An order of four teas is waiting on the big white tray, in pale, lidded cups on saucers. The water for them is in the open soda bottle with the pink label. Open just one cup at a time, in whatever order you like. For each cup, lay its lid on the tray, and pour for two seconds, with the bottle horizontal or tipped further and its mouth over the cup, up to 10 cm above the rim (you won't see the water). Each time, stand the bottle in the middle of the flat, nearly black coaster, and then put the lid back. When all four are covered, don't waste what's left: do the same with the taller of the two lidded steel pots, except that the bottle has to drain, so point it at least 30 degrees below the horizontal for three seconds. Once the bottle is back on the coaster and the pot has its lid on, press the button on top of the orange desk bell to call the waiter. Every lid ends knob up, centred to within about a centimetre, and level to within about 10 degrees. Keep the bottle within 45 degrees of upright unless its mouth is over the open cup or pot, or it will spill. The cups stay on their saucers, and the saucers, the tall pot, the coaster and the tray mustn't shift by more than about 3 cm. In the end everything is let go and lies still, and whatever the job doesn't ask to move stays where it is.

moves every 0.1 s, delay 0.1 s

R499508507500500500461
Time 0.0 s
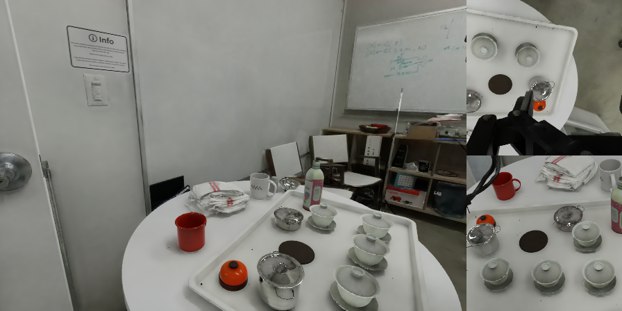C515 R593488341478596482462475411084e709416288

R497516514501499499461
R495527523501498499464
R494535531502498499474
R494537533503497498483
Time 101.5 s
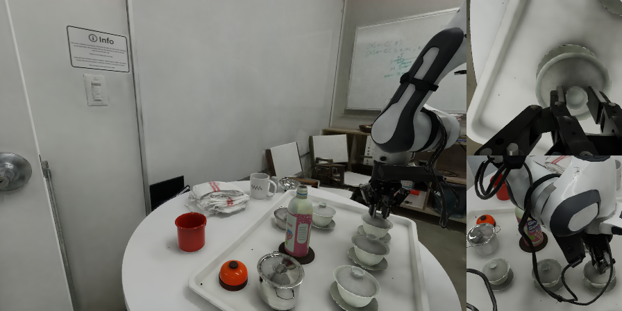C515 R612591408500600500401500516025e633435342

R499501500500500500520
R500501500500500500520
R500500500500500500513
R496490495
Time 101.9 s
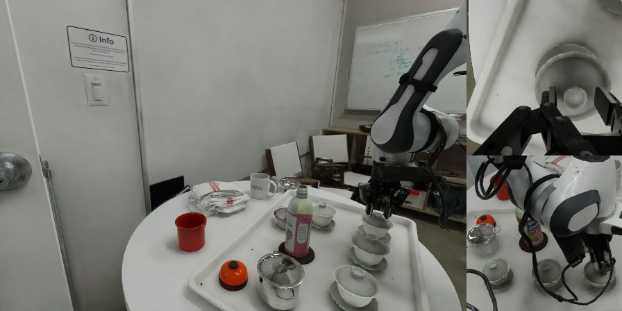C515 R612591408500600500401500516045e633435342

R492480490
R484474479
R477468468
R477468461
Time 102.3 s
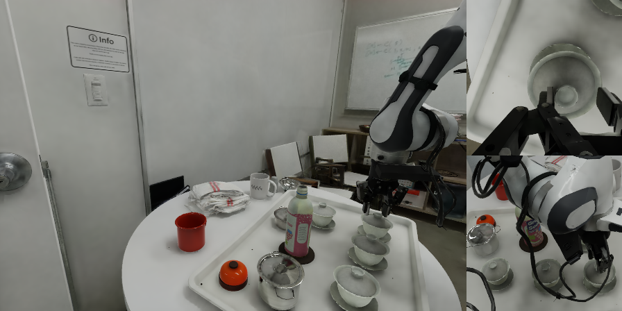C515 R607588407499600502401499515045e633434339

R478474453
R480480449498501498500
R482485448498501498500
R489488458498501498500
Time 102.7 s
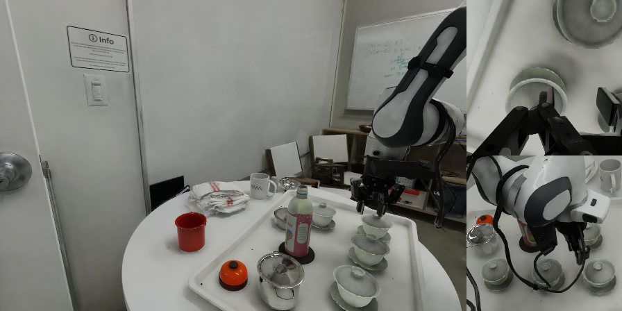C515 R598584396499600502401498515045e632431332

R492493463
R496497469
R497499472
R496499474
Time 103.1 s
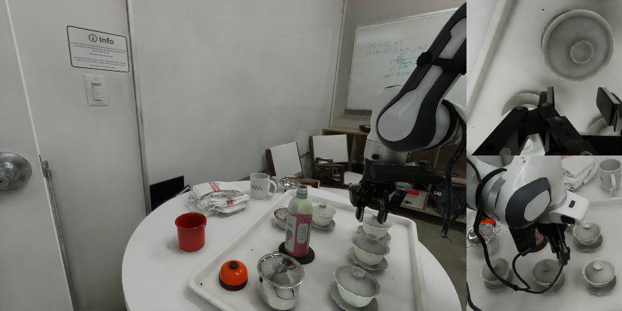C515 R593585388499600500401499514045e631430328

R496500477
R498499481
R500500484
R501501486
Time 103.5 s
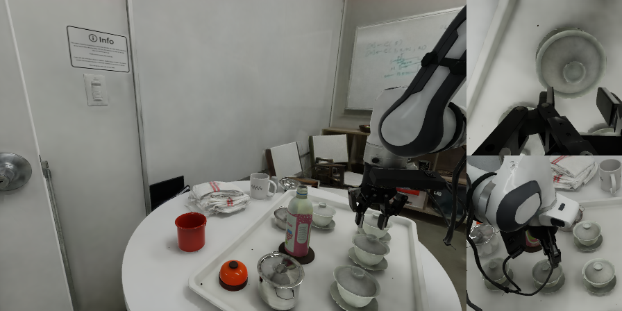C515 R591586384499600500401499514045e630430327

R501503487
R501504487
R501506487
R502504488
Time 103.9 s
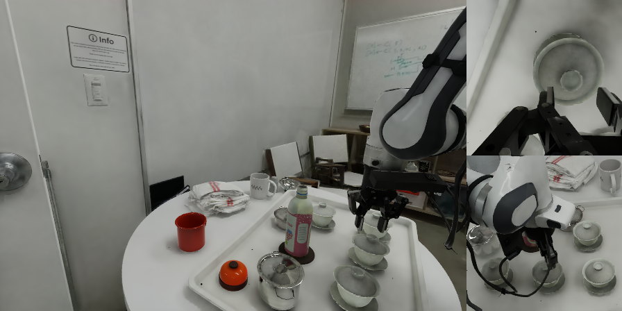C515 R590587382499600500401499514045e629430327

R503502490
R503500492
R503499494
R503498494
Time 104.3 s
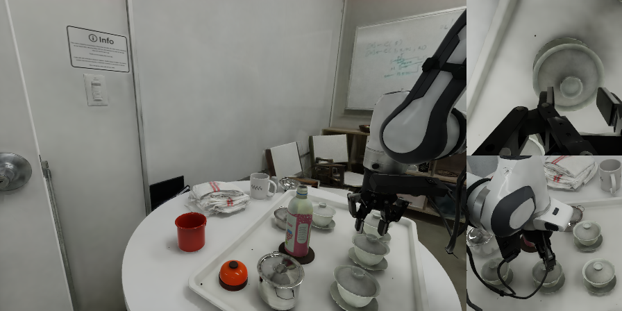C515 R590588381499600500401499514045e628431327

R503498494
R503498495
R503497497
R503497500
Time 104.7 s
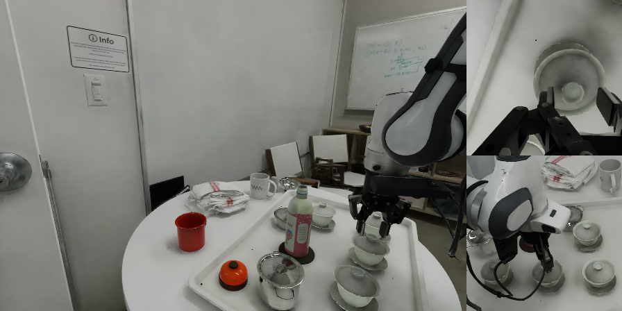C515 R590588379500600500401500516045e628431326

R502496501
R501496501
R500497500
R499498499
